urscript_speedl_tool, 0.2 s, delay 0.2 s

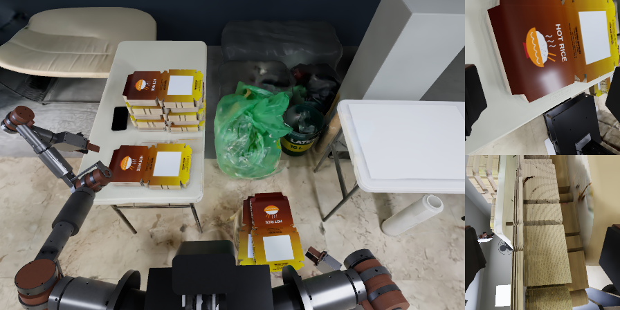R 424 1403 338, -76 7 65, 6 100 -5, 72. L -576 961 647, 54 81 22, 84 -50 -22, 72. Camera 1169, 2 84 55, 100 -2 0

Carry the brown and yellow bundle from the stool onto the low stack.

speedl(in_tool([-0.026, -0.001, 0.044, 0.03, 0.02, 0.01]), a=5) # right
rq_move(0) # right
speedl(in_tool([0.000, 0.000, 0.000, 0.00, 0.00, 0.00]), a=5) # left
rq_move(0) # left
